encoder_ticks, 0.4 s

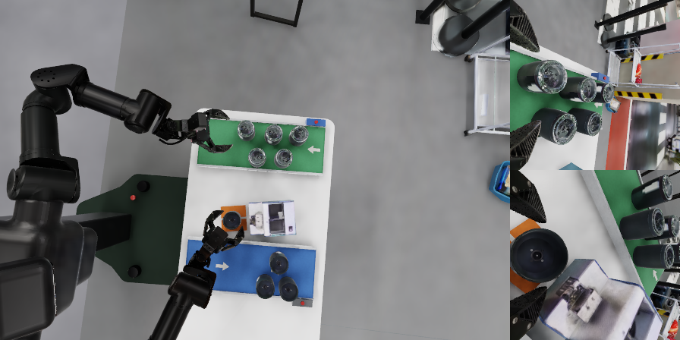R joints -60 -18 83 -91 -69 38 -19, 462 158 65, 39 59 -71, 84 -55 0, 91. L joints 47 57 34 -125 78 24 29, 435 476 164, 81 17 -57, 23 -97 4, 94. Camera 542 259 1283, -2 8 -100, 99 11 -1
1368,1838,2991,1017,1260,2485,1837,91,2580,2700,2439,629,2939,2317,2378,94

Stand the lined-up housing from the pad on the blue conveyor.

1368,1840,2991,1022,1263,2484,1840,94,2577,2706,2430,648,2925,2313,2375,94
